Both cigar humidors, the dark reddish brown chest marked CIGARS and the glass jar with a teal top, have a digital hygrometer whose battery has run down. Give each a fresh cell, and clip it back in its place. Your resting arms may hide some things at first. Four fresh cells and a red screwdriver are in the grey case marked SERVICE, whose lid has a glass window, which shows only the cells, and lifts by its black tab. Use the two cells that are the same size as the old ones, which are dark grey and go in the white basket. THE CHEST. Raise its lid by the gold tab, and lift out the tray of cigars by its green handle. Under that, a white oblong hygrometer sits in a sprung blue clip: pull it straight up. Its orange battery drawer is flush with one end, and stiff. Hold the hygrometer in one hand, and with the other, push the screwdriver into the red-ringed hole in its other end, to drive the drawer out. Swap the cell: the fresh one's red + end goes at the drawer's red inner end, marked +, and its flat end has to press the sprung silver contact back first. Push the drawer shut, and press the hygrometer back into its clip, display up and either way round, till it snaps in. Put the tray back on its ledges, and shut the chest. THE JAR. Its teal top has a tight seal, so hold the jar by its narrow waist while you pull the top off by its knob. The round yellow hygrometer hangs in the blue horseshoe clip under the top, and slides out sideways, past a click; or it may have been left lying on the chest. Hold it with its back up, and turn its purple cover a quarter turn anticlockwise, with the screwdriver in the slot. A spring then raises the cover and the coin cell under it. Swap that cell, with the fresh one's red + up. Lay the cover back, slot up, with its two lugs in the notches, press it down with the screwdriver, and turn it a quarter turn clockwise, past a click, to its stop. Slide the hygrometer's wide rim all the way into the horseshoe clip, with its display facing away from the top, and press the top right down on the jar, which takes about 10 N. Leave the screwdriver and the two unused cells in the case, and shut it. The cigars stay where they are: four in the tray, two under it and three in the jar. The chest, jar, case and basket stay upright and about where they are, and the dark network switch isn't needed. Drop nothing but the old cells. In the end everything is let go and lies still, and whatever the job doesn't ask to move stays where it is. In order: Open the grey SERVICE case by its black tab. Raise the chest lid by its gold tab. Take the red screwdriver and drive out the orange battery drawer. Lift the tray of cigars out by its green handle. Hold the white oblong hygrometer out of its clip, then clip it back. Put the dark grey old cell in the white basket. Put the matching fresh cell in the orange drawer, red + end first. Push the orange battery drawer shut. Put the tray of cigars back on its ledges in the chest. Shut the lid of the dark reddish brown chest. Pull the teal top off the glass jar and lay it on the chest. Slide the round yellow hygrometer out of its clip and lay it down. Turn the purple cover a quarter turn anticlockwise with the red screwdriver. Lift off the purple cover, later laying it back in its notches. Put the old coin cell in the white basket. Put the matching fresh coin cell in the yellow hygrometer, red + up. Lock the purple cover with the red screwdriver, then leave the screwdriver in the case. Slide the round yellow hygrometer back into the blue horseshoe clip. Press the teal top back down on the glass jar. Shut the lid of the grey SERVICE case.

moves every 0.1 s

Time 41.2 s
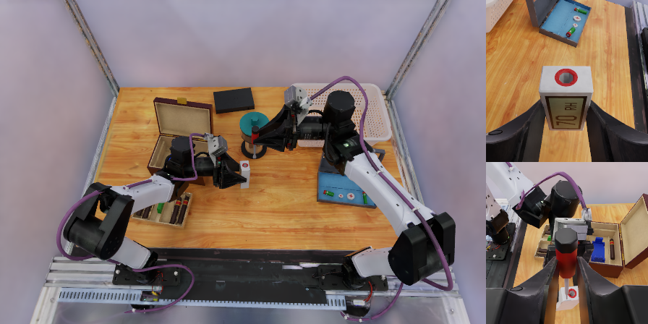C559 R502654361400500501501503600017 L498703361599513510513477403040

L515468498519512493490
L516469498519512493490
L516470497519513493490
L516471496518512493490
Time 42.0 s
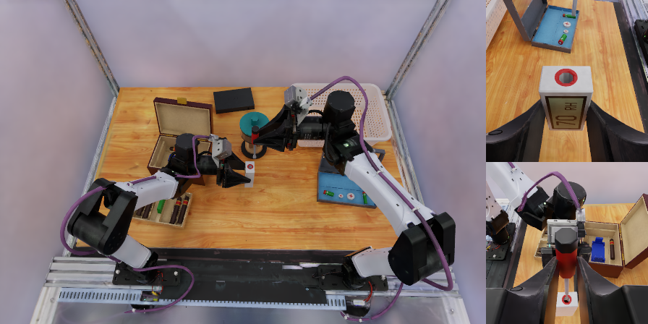C559 R502654361400500501501503600017 L502701359599510500501489401040

L508475500510504494490
L508475501509504495490
L507477501509503495490
L504483501506502496490
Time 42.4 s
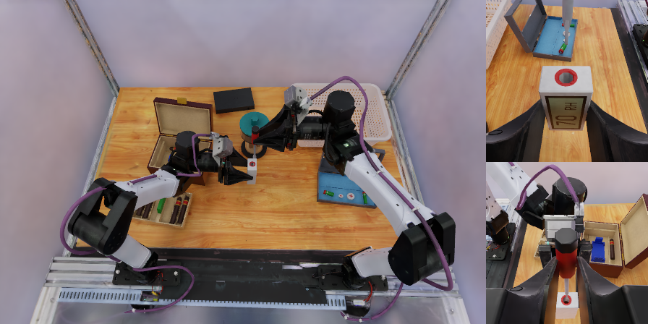C559 R502654361400500501501503600017 L504697360600507497498496400040

L501491499504501498490
L500496499
hold
hold
hold
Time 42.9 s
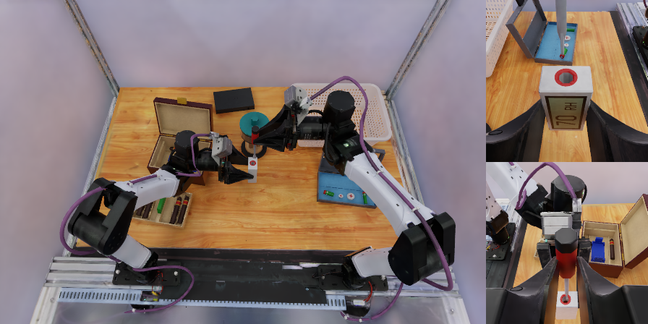C559 R502654361400500501501503600017 L504695360600506496497498400040

hold
hold
hold
L499502500
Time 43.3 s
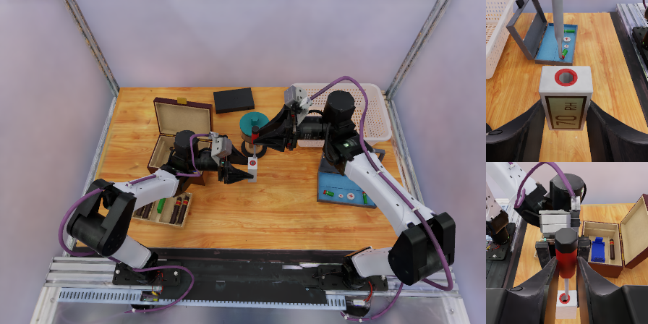C559 R502654361400500501501503600017 L504695360600505496496499400040

L499502501
hold
hold
hold
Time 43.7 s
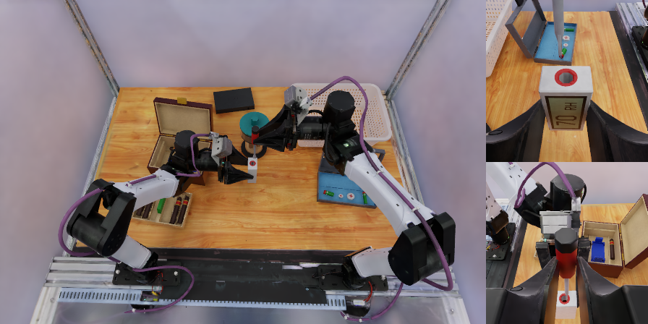C559 R502654361400500501501503600017 L504695359600506496496498400040

hold
R499503499
R498506498
R497508497
R496509497
R497505499
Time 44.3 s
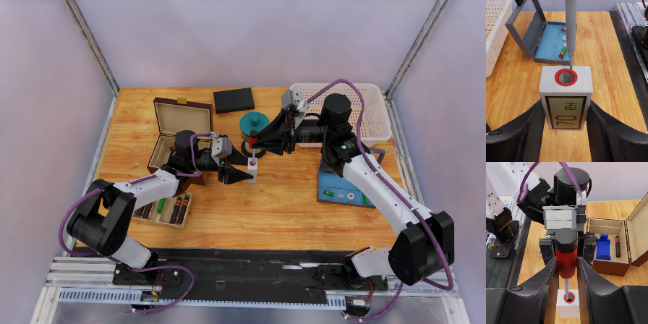C559 R501657360400501499499506600017 L504695359600506496496498400040

hold
R500498502503502501490
R500497502503502501490
R500497502502502501490
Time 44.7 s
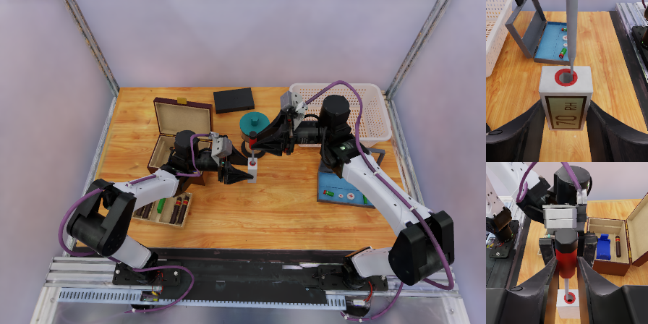C559 R501658360400501499500506600017 L504695359600506496496498400040

R500497501
R500497500
R501497500
R501498499
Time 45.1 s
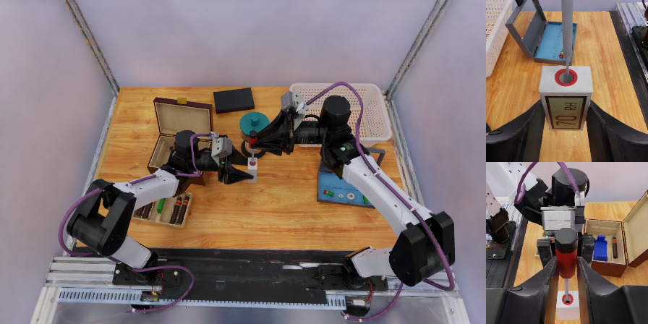C559 R501657360400501501501504600017 L504695360600506496497498400040

hold
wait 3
R500504501
R500507501
R500509502
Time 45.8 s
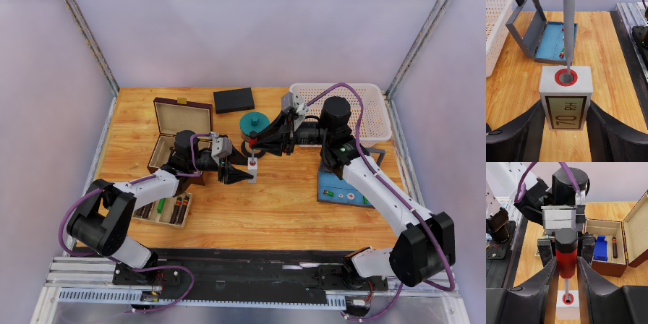C559 R501657360400501501501503600017 L504695360600506497497498400040

R500509502
R500509502
R500510502
R500513502
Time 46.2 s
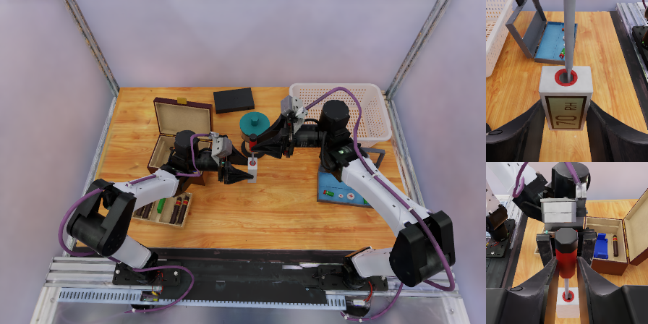C559 R501661360400501501501503600017 L504695360600506497497498400040

R500516502
R500519502
R500521502
R500522502
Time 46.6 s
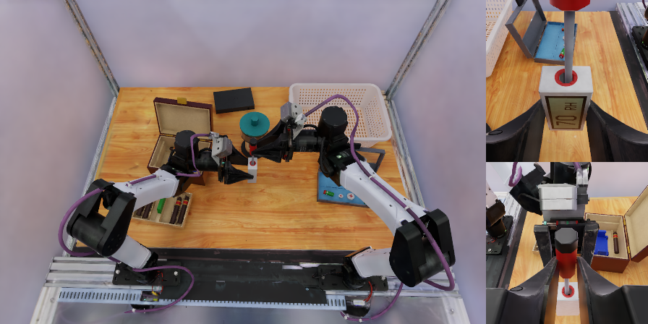C559 R501665360400500501501503600017 L504695360600506496497498400040

R500523503
R500525503
R500530503497499499490
R500532503496499498490 L501498499
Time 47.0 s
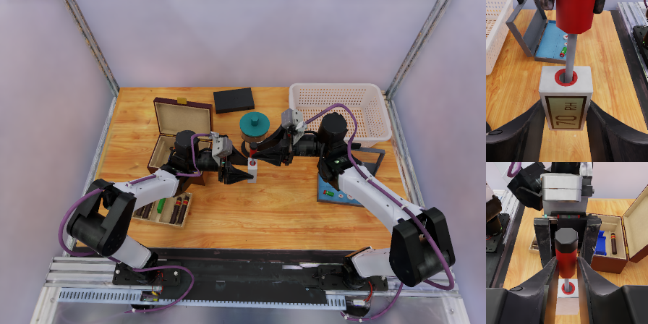C559 R501669359400498501501499600017 L504696360600506497497497400040

R500532504495499498490
R500529504495499498490
R500524504495499498490
R500522503495499498490
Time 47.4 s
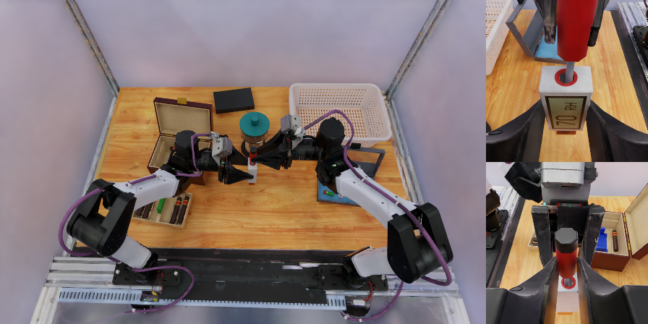C559 R501673359400498501501498600017 L504696360600506497497497400040

R500522503495499497490
R500525503494500497490
R500527503493500497490
R500527503493500497490
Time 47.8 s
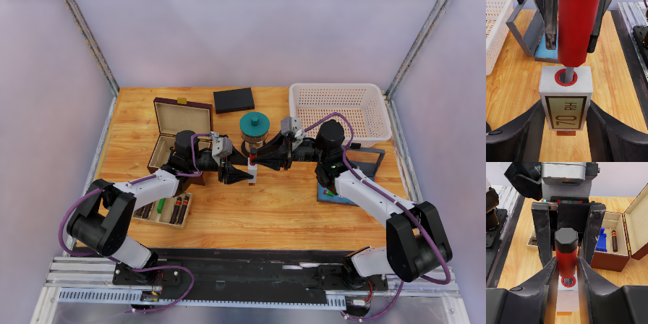C559 R501674359400498501501497600017 L504696360600506497497497400040

R501524504493500497490
R501521504493500497490
R501519504493500497490
R500519503493500497490
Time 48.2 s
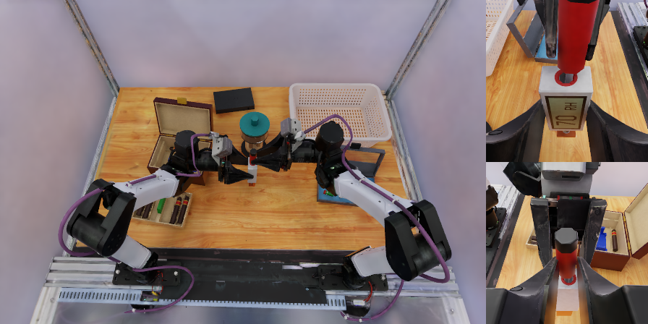C559 R501676359400497501501497600017 L504695360600506497497498400040

R500519503493499497490
R500518502493499497490
R501512501495499497490
R501507500496500498490
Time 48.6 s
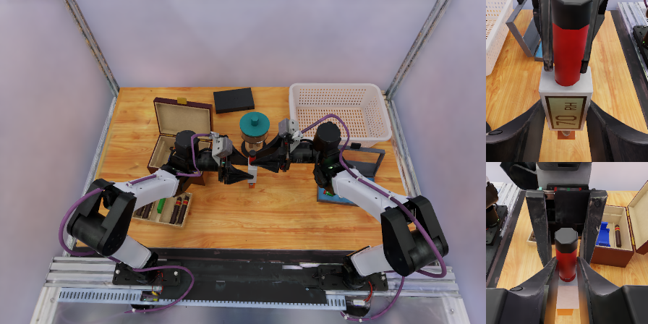C559 R501678360400499501501500600017 L504696360600506497497497400040

R502507500496500498490
R502506500496500498490
R501492500497500498490
R501478501497500499490
R500465500
R500454499
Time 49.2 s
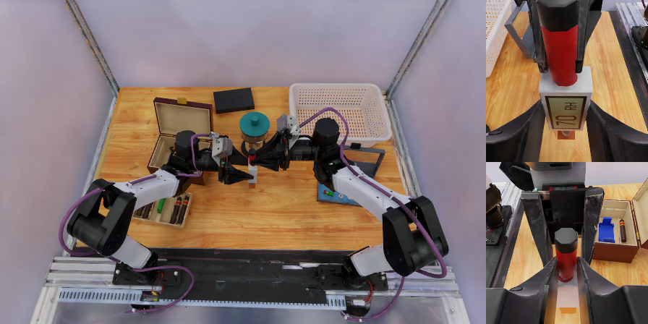C559 R501678361400502500501508600017 L504695359600505496496499400040

R500442498503500501490
R500432498507500503490 L499504500
R500425497509500504490 L498508499496499502490
R500423495511500505490 L498510499495499503490
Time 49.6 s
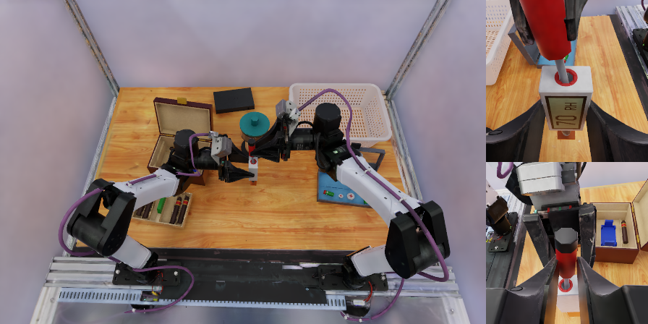C559 R500667362400505501501513599017 L504693360600504495495502400040

R500438494511500505490 L498509499495499502490
R501453492510500504490 L498509499495499502490
R501465492510500504490 L498508499496499502490
R501468494510500504490 L499507499497499502490
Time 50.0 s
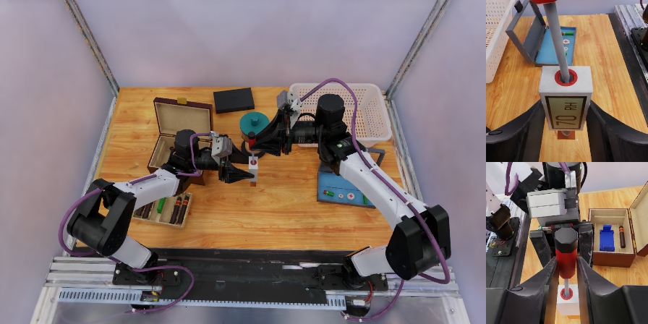C559 R500662362400505501502513599017 L504694359600505495495500400040

R501467493511500505490 L498507500497498501490
R501466493511499505490 L498505501
R500467494512499505490 L498504501
R500473496510499504490 L498504500
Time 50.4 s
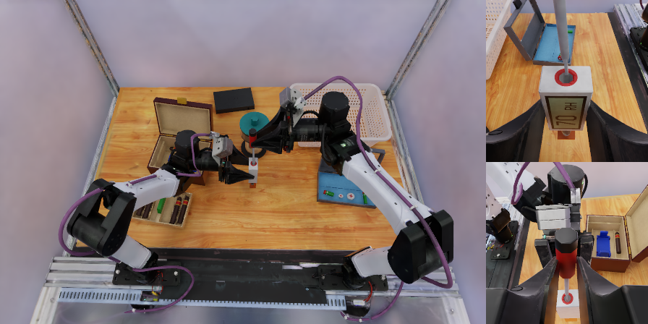C559 R501656361400502502502508600017 L504695359600505495495498400040

R499486498506499503490 L499502500
R498498500503499501490
R498504501
R498505501
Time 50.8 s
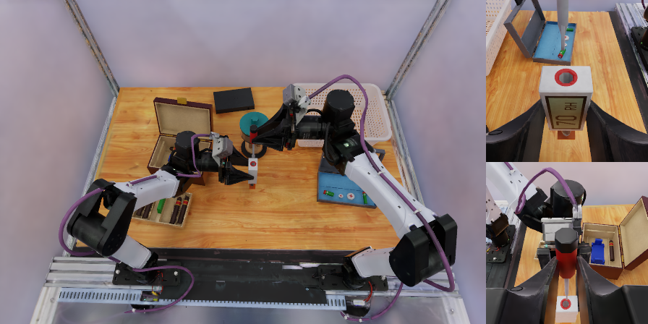C559 R501652361400500502502503600017 L504695359600506497497497400040

R498505501
R498506501
R498507501
R499506501
